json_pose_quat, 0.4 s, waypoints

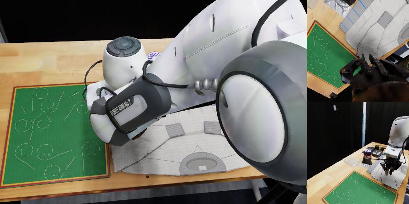R 429 210 82, -1 -1 -100, -67 -74 1, 20. Camera -8 214 856, 57 -10 -81, -6 -100 8
{"arm": {"position": [0.429, 0.210, 0.082], "rotation": [0.006, 0.934, -0.357, -0.002], "gripper": 0.020}}

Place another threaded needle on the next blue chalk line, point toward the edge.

{"arm": {"position": [0.390, 0.290, 0.056], "rotation": [-0.002, 0.996, -0.094, -0.001], "gripper": 0.021}}
